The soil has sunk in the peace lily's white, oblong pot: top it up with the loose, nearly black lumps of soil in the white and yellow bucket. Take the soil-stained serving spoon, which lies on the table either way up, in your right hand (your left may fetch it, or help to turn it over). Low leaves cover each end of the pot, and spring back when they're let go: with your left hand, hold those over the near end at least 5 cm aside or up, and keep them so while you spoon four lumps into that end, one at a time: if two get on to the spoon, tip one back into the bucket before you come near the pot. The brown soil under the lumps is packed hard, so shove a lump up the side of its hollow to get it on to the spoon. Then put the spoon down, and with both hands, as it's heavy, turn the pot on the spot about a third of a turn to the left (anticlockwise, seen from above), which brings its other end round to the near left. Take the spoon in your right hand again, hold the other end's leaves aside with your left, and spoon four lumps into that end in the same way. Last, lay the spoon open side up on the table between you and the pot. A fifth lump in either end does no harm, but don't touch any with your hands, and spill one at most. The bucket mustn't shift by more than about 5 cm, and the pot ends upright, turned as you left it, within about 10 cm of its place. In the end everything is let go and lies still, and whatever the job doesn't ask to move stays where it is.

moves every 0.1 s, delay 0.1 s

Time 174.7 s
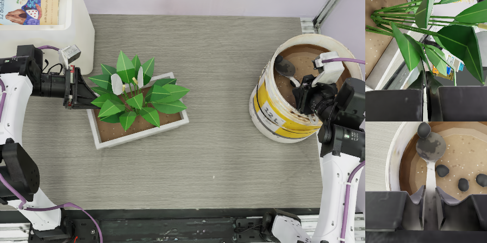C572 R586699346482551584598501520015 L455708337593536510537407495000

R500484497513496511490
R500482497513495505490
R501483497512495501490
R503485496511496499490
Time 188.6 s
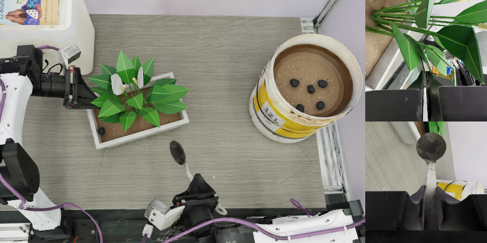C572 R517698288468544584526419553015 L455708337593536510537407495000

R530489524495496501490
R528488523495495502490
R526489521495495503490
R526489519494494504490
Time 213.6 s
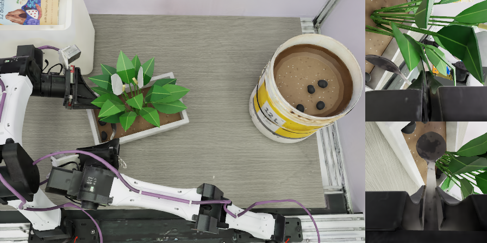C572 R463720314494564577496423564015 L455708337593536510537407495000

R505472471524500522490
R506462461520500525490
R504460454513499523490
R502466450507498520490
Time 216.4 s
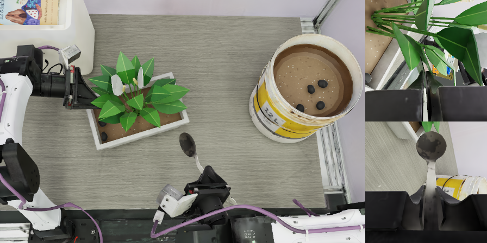C572 R524694294470546584533422554015 L455708337593536510537407495000

R519496515496494500490
R525493519495495501490
R532487520495495504490
R531486517494493505490
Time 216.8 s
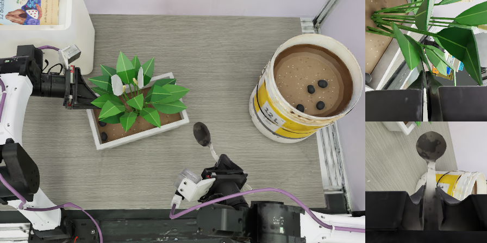C572 R532691299471548583534424556015 L455708337593536510537407495000

R525487514494492505490
R522486512495490505490
R519483510495488507490
R515482508496486508490
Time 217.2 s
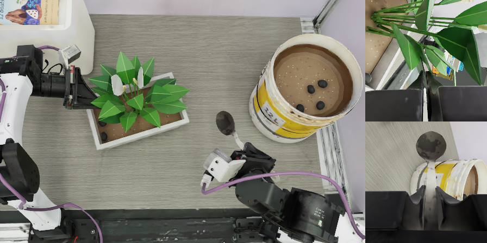C572 R546688305472552581539429559015 L455708337593536510537407495000

R516479507498486509490
R515478505500484509490
R514479505500484509490
R515481505501486508490
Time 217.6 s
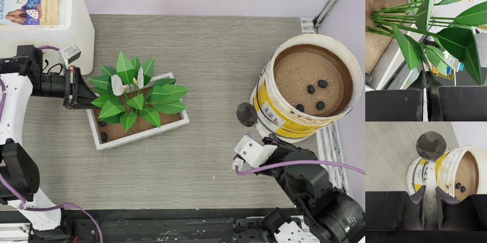C572 R560683309472553580547435559015 L455708337593536510537407495000

R512483506502486508490
R511486509503487507490
R504488508503487507490
R506489509504489506490
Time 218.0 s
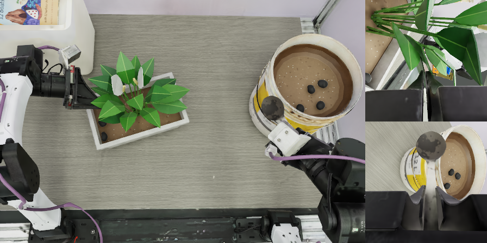C572 R573679311475553581556439556015 L455708337593536510537407495000

R509488509504491506490
R520488510504496505490
R516489510505497504490
R516493511504497505490
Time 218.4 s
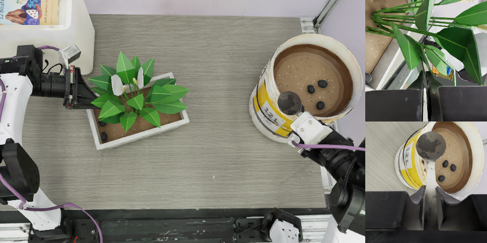C572 R583678314478553582562443554015 L455708337593536510537407495000

R518495511503497505490
R527494511503501505490
R522493510504500504490
R520498511502500504490
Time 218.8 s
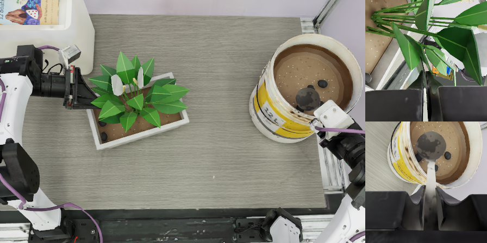C572 R596679317484556581570448550015 L455708337593536510537407495000

R521500511500500504490
R528500512498503505490
R525500511499502504490
R523505511497502503490
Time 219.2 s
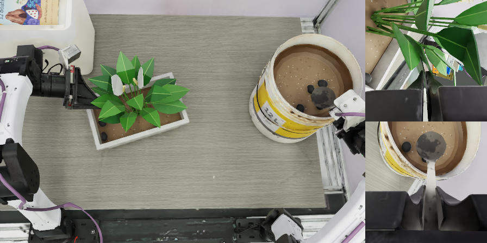C572 R605681319487560579574453548015 L455708337593536510537407495000

R518506509496502501490
R518505509495503500490
R518505508495503500490
R515505507496503501490
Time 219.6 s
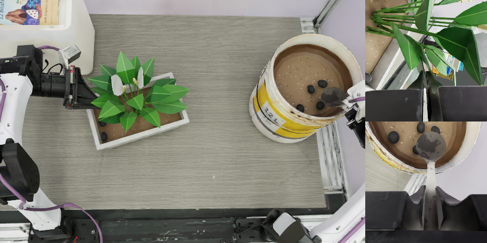C572 R612684322490566575577458547015 L455708337593536510537407495000

R508502504
R501500506498500501490
R495498508498499501490
R493497511497499501490
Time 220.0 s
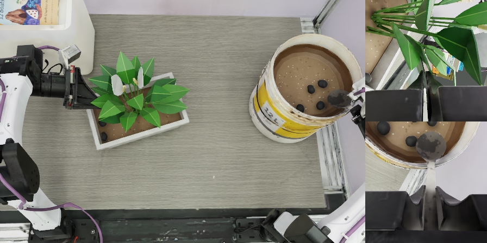C572 R617686323494571571579460547015 L455708337593536510537407495000

R491500512497499502490
R491501511496499502490
R492501510496500502490
R492499508498499502490
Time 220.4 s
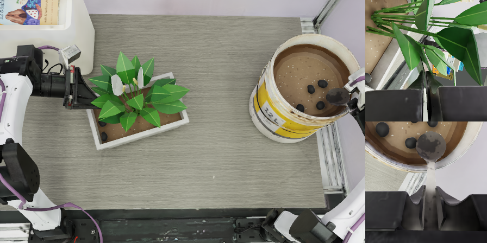C572 R616687325495575566579462549015 L455708337593536510537407495000

R493499505
R494498503501499502490
R494497503502498502490
R493497504503497502490
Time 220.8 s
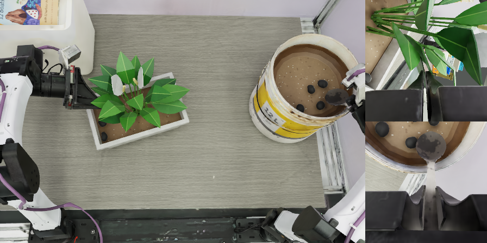C572 R616687326496577563579464549015 L455708337593536510537407495000

R493497505503497503490
R493497505503497503490
R493497505503497503490
R494497504503497502490
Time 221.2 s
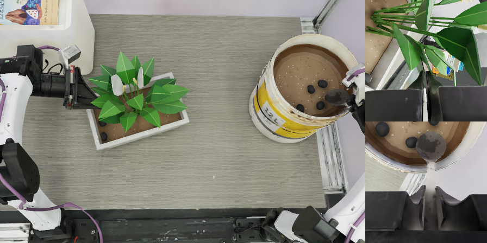C572 R615687326495577563579464549015 L455708337593536510537407495000

R496498503502498502490
R498498502
hold
hold
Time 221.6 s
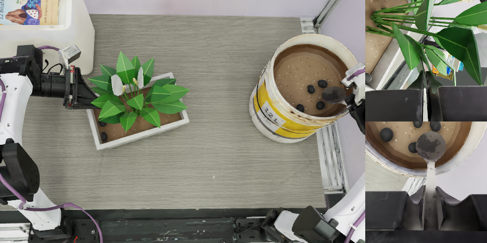C572 R614686327492576565579465550015 L455708337593536510537407495000

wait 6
R500501500497502495490
R499502501493503490490
R497502502491503487490
R498500502490504485490
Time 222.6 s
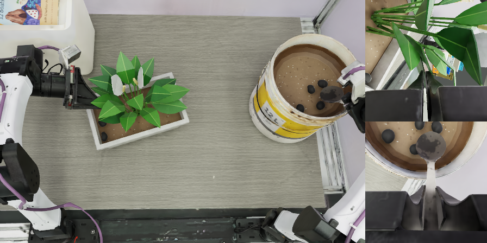C572 R612687328493577563577464553015 L455708337593536510537407495000

R501500501490506484490
R502501500489507484490
R501502501490506485490
R501500502490506485490
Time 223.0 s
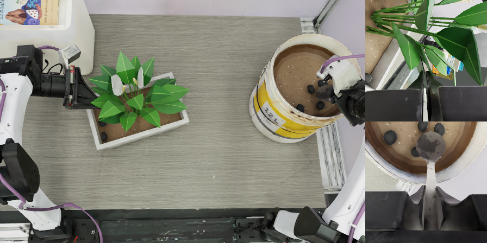C572 R608686331503582557571458557015 L455708337593536510537407495000

R504504501494506489490
R506509499496505492490
R507509497498506495490
R505507498499506496490
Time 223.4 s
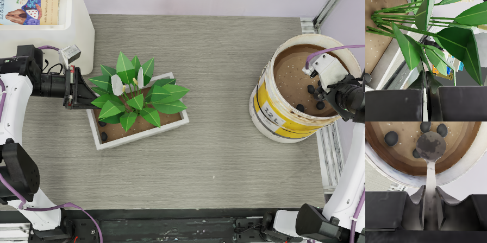C572 R606688332509586551568458560015 L455708337593536510537407495000

R498499504502505496490
R491499508502505496490
R487500511502505496490
R486500513502505497490
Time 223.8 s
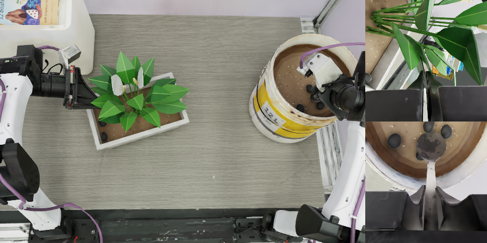C572 R603689333510586550568458560015 L455708337593536510537407495000

R488500514501506497490
R489501516501506497490
R489499518502506496490
R486499518502505497490
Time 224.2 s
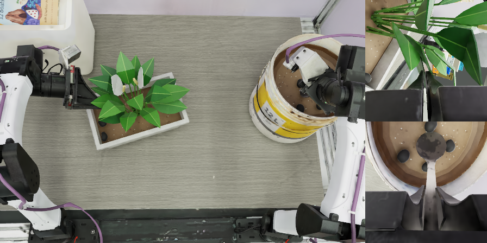C572 R596690338510586549567457560015 L455708337593536510537407495000

R486499518502505497490
R486499518501505497490
R488499516501506497490
R490499513501506497490
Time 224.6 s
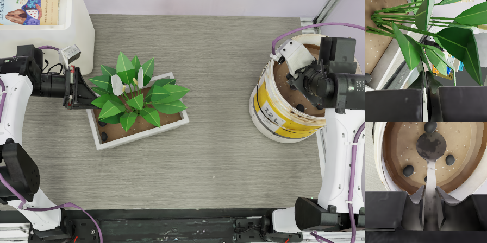C572 R589690343510586550567457561015 L455708337593536510537407495000

R494499509501506497490
R496499506501505497490
R498499505500504497490
R499499505500504497490
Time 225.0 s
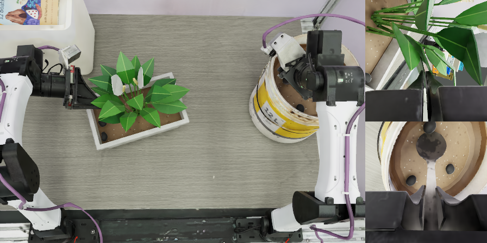C572 R586690346510586550568457560015 L455708337593536510537407495000

R499499505500504497490
R499499504500504496490
R499499503500503496490
R501499501501503496490
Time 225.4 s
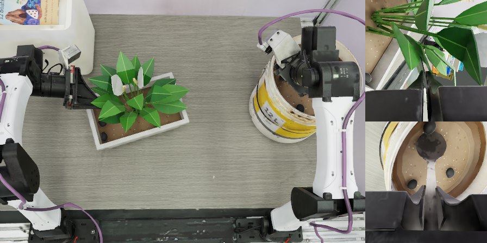C572 R583690348510586550568457560015 L455708337593536510537407495000

R504499500501503497490
R506499499501504497490
R506499499501504497490
R506499499501504497490
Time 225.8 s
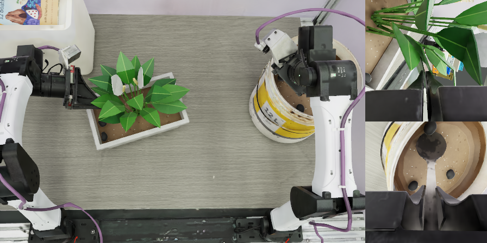C572 R583690348510586550568457560015 L455708337593536510537407495000

R506499499500503497490
R504500500500502497490
R502500500
hold
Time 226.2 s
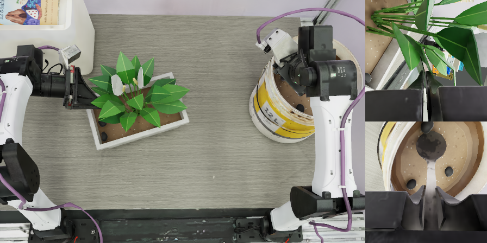C572 R584689348513585550568455558015 L455708337593536510537407495000

hold
hold
hold
R500500501504498503490
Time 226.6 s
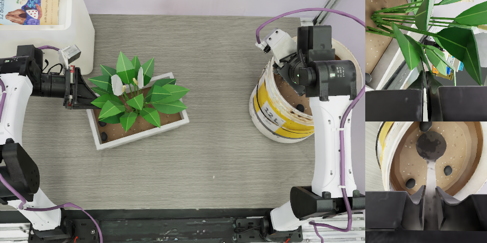C572 R584689348514585550568455558015 L455708337593536510537407495000

R501498501508497506490
R503497500511496508490
R503496498512495510490
R505497498513494511490
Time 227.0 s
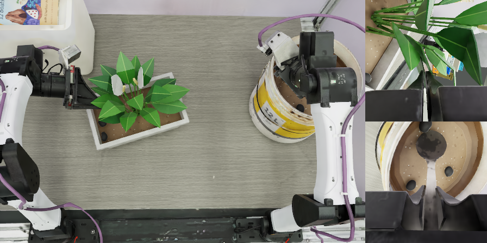C572 R585691347512583554569454555015 L455708337593536510537407495000

R506498498515493511490
R505499499515493510490
R505499500514493510490
R503500502514493509490
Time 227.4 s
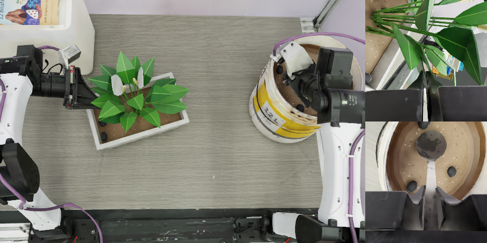C572 R588693344504578562573455551015 L455708337593536510537407495000

R503501503514492509490
R503503502514493508490
R503504501513493508490
R499503502510494506490
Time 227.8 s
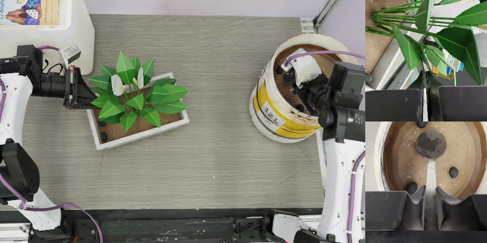C572 R591696342497571570576456548015 L455708337593536510537407495000

R495502504506495505490
R492501506504496504490
R492501507503496504490
R490501507503497504490
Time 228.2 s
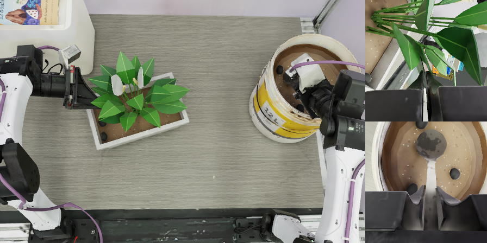C572 R591697342494567574577456546015 L455708337593536510537407495000

R488502506503497505490
R486502506503497505490
R486501505502497505490
R485499504501497504490
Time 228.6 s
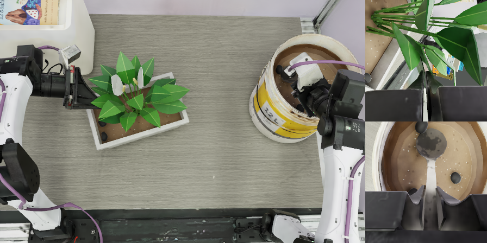C572 R590698344493566575578457545015 L455708337593536510537407495000

R485498504501497504490
R486497504501497504490
R485496505501497505490
R485495505502497507490
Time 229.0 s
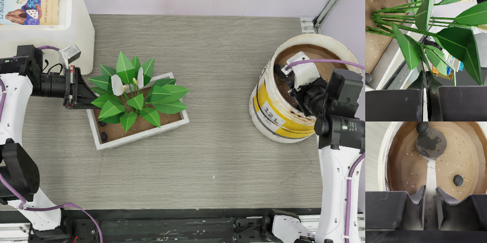C572 R588698345493566575579458545015 L455708337593536510537407495000

R484493505502497508490
R485492505503497510490
R483491506503496511490
R485491506504496515490
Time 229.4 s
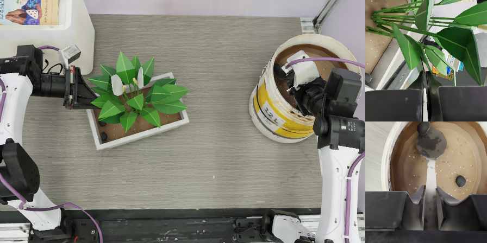C572 R587698345492565575581460543015 L455708337593536510537407495000

R487490505505496518490
R490491504506496521490
R492492503506497523490
R493493503507497523490
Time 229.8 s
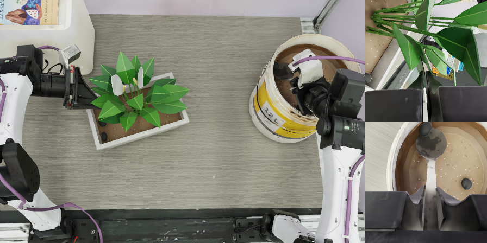C572 R586698345485563576586470541015 L455708337593536510537407495000

R493491502507497522490
R493489501508497523490
R492486500508497524490
R493485500509497525490
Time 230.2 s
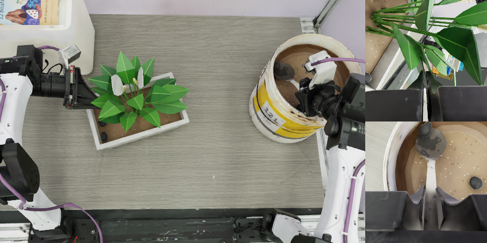C572 R587700345477558578592487537015 L455708337593536510537407495000

R494484500509497525490
R496482499510497523490
R498481498511496520490
R499479498512495513490
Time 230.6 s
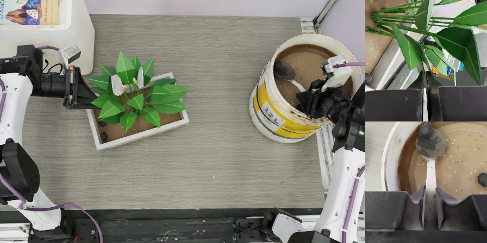C572 R589701344468551580594506533015 L455708337593536510537407495000

R499478497512494508490
R499478497512494503490
R500479496511494501490
R501482496510494500490
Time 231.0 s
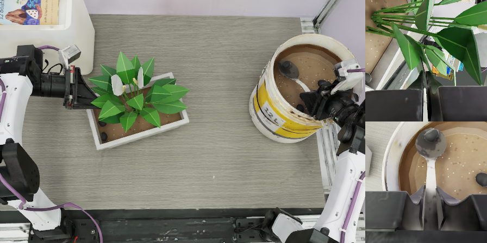C572 R591699343465543583594512533015 L455708337593536510537407495000

R500484497509494500490
R499486498509494499490
R497486498508494499490
R496487498507495499490
